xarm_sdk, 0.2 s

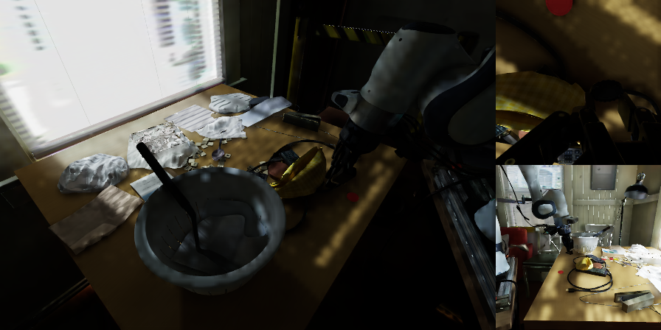R 396 -8 98, 22 1 -97, -4 100 0, 29. Camera 474 476 520, 20 -74 -65, -96 -26 0
arm.set_servo_cartesian([395.8, -8.2, 98.3, 180.0, 13.0, -177.9])
arm.set_gripper_position(284)

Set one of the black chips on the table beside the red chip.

arm.set_servo_cartesian([370.6, 5.9, 68.7, 179.7, 15.8, -180.2])
arm.set_gripper_position(0)
